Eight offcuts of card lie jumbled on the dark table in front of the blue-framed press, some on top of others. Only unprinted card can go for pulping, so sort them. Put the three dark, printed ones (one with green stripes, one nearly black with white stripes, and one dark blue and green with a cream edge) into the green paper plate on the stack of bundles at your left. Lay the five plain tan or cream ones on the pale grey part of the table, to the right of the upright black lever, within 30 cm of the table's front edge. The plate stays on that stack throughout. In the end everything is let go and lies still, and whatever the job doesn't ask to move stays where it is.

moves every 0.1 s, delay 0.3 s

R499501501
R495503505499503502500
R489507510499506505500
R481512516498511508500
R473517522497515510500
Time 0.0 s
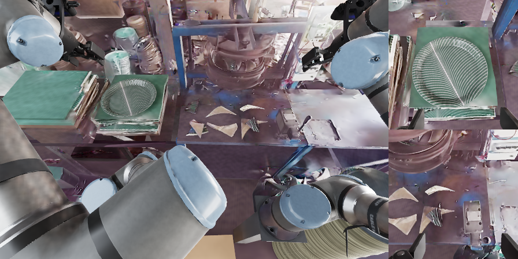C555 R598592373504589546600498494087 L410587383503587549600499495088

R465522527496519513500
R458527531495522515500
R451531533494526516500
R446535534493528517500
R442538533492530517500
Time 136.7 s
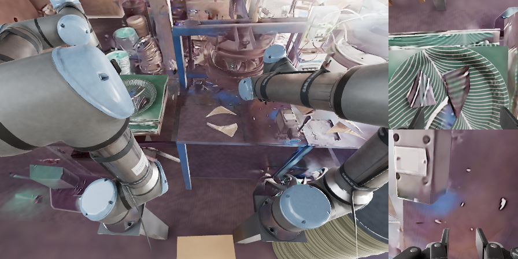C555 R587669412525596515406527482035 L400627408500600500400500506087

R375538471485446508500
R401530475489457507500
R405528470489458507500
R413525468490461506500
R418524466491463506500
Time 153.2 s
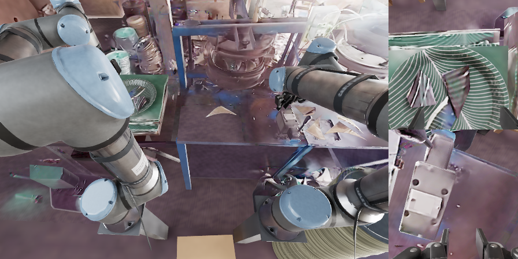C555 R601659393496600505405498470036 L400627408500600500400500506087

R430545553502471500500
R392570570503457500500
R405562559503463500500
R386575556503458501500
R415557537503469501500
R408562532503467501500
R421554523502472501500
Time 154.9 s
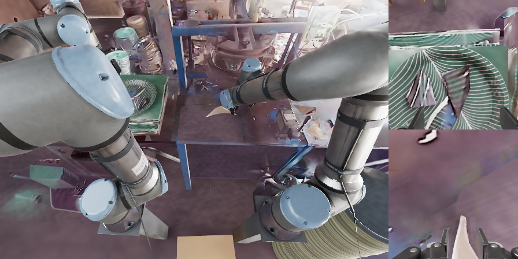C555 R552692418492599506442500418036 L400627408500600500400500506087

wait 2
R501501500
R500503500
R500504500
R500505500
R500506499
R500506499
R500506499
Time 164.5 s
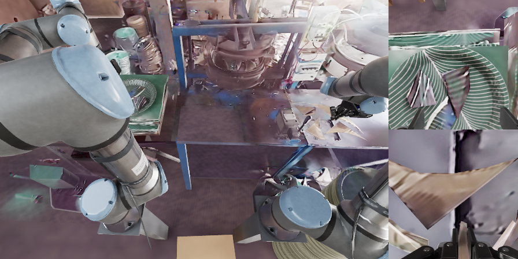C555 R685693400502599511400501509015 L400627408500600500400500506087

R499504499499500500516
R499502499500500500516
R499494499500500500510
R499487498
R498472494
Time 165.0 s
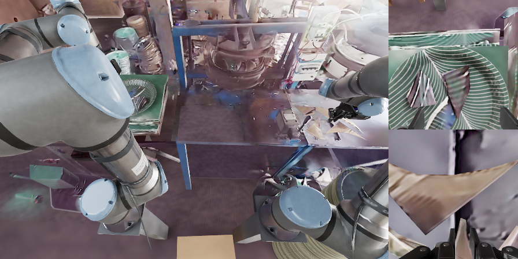C555 R685695400501599510400501509030 L400627408500600500400500506087

R498458490
R499444484500500500540
R499435479500500500540
R500430473500500500540
R499427470500500500540
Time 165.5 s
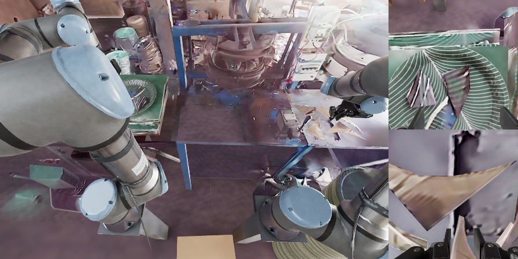C555 R685688398501599510400501509030 L400627408500600500400500506087

R499426466500500500540
R499426463500500500530
R499444471500500500517
R499461479500500500517
R499477488500500500505
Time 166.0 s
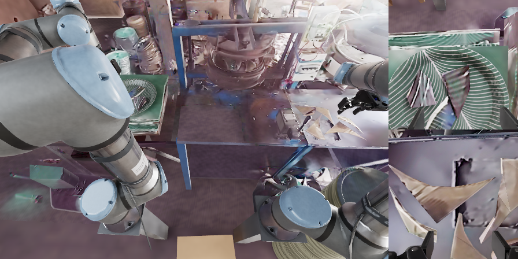C555 R685668390501599510400501509070 L400627408500600500400500506087

R500488494
R500493497
R500496498
R500497499
hold
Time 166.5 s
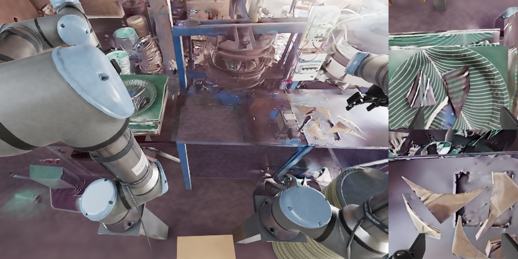C555 R684659385501600510400501509087 L400627408500600500400500506087

hold
hold
hold
hold
hold
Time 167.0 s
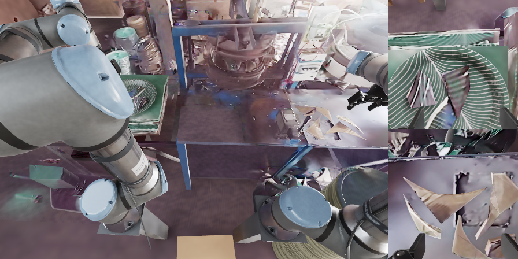C555 R684658384502600510400501509087 L400627408500600500400500506087

hold
hold
hold
hold
hold
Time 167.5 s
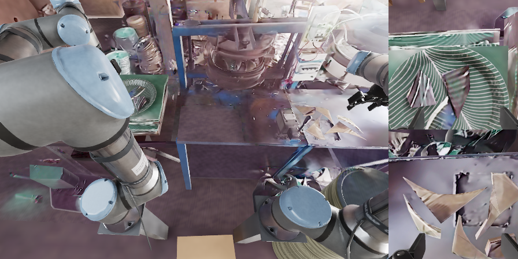C555 R684658384501599510400501509087 L400627408500600500400500506087

hold
hold
hold
hold
hold
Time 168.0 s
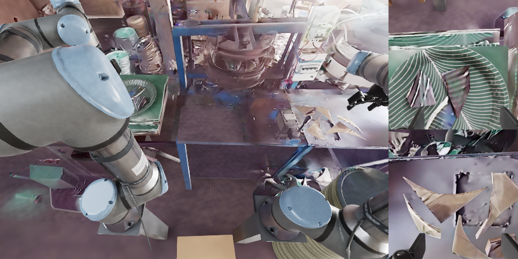C555 R684658385502599510400501509087 L400627408500600500400500506087

done
